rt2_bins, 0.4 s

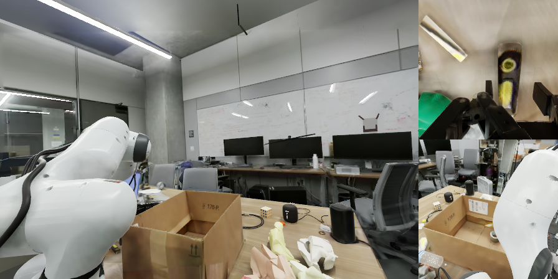R 373 592 26, 2 25 -97, -99 12 1, 50. Camera -91 -386 538, 82 57 3, 57 -82 -6

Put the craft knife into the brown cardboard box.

0 128 128 128 128 128 128 105
